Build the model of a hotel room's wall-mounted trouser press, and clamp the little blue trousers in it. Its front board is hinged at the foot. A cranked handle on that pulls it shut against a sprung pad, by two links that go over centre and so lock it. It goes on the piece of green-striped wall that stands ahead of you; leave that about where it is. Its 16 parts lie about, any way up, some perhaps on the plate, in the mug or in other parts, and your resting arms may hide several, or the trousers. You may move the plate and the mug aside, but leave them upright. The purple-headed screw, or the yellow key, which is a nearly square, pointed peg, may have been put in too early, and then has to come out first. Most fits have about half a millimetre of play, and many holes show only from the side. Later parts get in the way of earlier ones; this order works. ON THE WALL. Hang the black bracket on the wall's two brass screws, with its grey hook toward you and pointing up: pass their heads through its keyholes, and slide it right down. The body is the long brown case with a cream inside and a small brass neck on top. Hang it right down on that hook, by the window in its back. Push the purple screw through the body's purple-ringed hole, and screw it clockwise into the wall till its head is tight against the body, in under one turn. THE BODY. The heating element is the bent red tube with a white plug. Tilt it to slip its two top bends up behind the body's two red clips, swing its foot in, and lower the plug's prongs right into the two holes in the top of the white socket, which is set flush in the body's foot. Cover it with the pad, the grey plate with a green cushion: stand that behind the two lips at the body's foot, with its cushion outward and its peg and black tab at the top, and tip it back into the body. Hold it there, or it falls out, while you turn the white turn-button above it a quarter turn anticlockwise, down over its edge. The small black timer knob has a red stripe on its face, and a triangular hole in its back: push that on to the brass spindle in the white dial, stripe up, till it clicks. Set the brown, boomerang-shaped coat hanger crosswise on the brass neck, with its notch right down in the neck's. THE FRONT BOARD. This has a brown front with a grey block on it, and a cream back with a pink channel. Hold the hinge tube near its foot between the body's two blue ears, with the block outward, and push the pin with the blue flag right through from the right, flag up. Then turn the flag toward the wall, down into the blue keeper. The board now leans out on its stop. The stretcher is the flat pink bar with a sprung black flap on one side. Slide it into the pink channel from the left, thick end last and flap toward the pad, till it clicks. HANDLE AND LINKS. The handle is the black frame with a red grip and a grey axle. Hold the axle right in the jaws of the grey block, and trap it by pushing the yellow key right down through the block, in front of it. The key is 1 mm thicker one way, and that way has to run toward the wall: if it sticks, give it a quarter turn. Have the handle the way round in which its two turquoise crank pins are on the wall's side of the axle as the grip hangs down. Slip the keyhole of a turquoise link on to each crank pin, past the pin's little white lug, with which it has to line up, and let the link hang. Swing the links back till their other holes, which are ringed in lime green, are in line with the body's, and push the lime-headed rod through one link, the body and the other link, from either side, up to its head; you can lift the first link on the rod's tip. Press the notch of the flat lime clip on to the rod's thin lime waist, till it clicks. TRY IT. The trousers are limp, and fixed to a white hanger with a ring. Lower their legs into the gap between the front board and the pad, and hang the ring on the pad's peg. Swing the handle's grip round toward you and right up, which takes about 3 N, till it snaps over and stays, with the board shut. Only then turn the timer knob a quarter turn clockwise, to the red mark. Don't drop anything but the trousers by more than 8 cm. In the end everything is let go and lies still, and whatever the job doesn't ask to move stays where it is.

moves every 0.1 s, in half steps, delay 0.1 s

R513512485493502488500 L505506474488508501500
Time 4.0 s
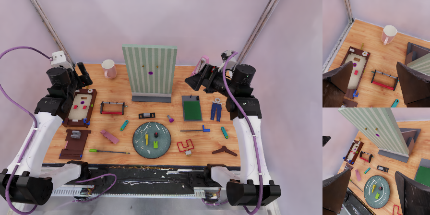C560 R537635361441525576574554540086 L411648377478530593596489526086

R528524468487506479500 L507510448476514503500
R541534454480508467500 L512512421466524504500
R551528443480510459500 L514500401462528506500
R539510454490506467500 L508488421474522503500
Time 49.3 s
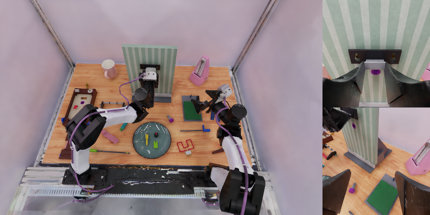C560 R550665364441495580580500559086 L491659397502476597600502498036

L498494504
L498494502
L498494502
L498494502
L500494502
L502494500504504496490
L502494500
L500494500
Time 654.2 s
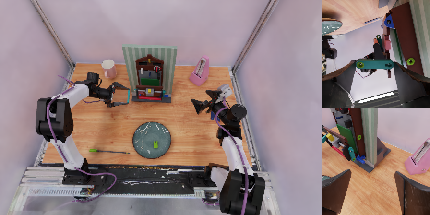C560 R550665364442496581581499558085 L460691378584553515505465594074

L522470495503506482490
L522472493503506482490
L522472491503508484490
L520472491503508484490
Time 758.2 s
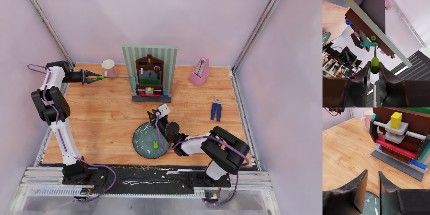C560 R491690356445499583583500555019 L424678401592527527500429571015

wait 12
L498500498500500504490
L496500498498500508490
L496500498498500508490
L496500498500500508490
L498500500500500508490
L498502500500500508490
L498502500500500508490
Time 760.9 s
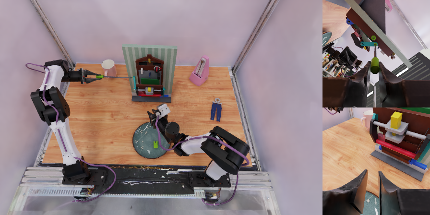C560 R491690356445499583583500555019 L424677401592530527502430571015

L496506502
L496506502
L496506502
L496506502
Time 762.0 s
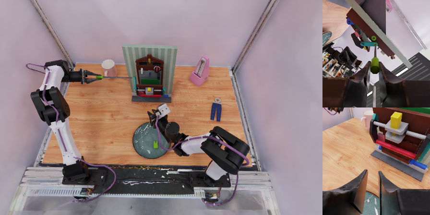C560 R491690356445499583583500555019 L424678400592530527501431572015

L520496501506502504490
L522492499506504504490
L524488499508504506490
L526486499508504506490
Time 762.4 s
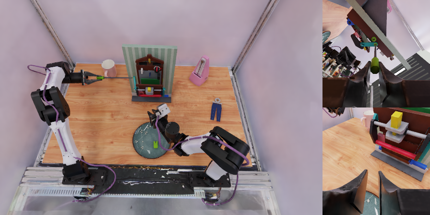C560 R491690356445499583583500555019 L424679401592529527499433574015

L524488499508504506490
L524488497508504506490
L524486495508504506490
L524486495508504506490
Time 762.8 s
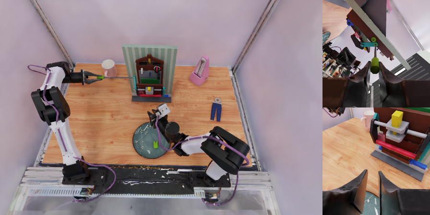C560 R491690356445499583583500555019 L424680401592529527499432574015

L524486495508504506490
L522484495508504506490
L518484495504504504490
L514488495
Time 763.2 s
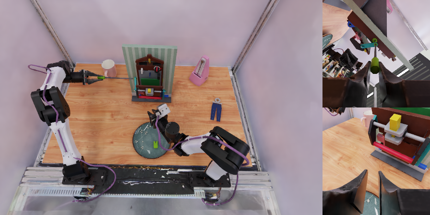C560 R491690356445499583583500555019 L425679401591530528502429570015

L512494495
L508496496494500496490
L508496496496500496490
L506496496496500496490
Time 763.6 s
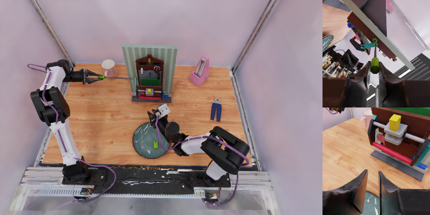C560 R491690356445499583583500555019 L425679401591531528503429570015

L504494496
L502494498
L502494498
L502494500
L502496500
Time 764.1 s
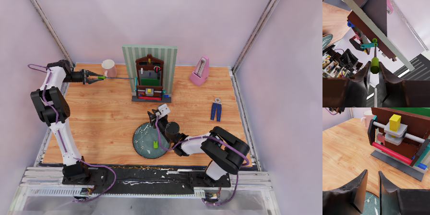C560 R491690356445499583583500555019 L426679401591531528502430571015

L502496500
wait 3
L502498498
L506496498
L508494498
L510492499
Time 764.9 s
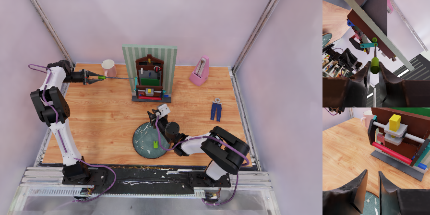C560 R491690356445499583583500555019 L426678400591531528502430572015

L512492499
L516492497
L516494497
L514494499
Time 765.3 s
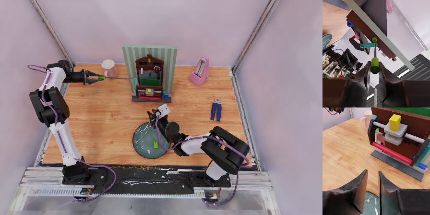C560 R491690356445499583583500555019 L426678400591531529501429571015

L514494499
L516494499
L516494499
L514494499
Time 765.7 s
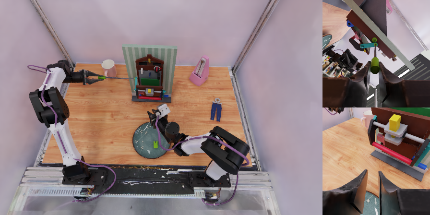C560 R491690356445499583583500555019 L426678400591531529501429570015

L514494499
L514494499
L504496500
L496496500
L496496502
L490498503
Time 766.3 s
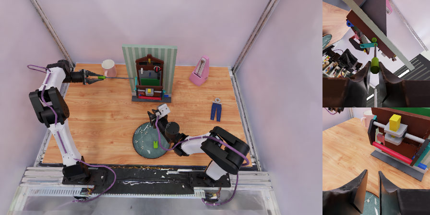C560 R491690356445499583583500555019 L426677400590531529502429570015

L484508503
L482516503
L476524503494500494490
L472532506492500494490
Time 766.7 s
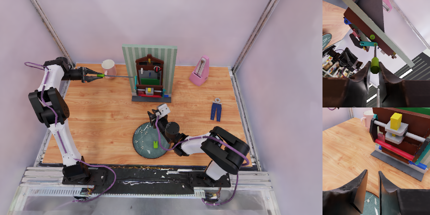C560 R491690356445499583583500555019 L426673400590532529504427568015

L470536508492500494490
L474534509494500494490
L474532507496498494490
L474532507496498496490
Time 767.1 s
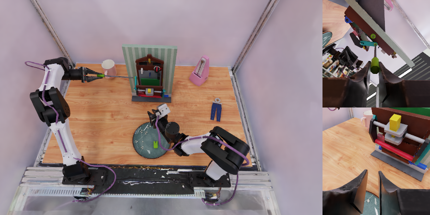C560 R491690356445499583583500555019 L426674400591531527504428569015

L474532509
L474532509
L474534509496496496490
L476532509496496496490
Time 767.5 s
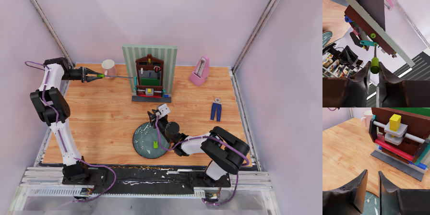C560 R491690356445499583583500555019 L426674400591531527504428569015

L482524505
L490514503
L492504500
L492502500
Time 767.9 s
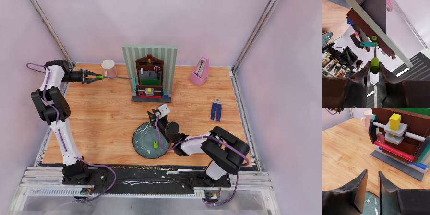C560 R491690356445499583583500555019 L424677400592530527502430571015

L492502500
L494502500
L494502500
L494502500
L496502500
L496502500
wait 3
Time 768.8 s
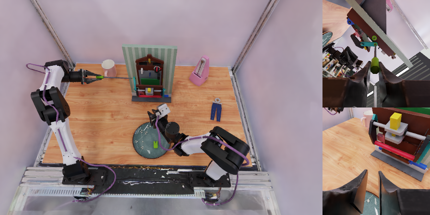C560 R491690356445499583583500555019 L424678400592530527502430571015

L502500500
L508502500
L512500501
L514494503504502502490
L516486505508502504490
L518484503510502505490
